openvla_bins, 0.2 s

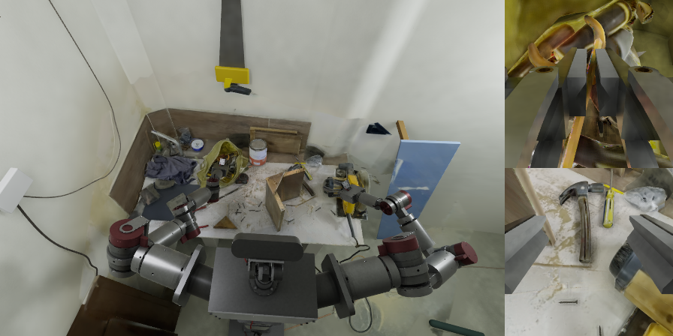R 398 87 1381, -40 -20 90, 85 -45 28, 59. L -165 -37 1642, 8 -30 95, 98 17 -3, 6. Camera 1441, -1 -53 -85

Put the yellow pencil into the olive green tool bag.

128 128 128 128 128 128 186 127 129 129 128 128 128 0
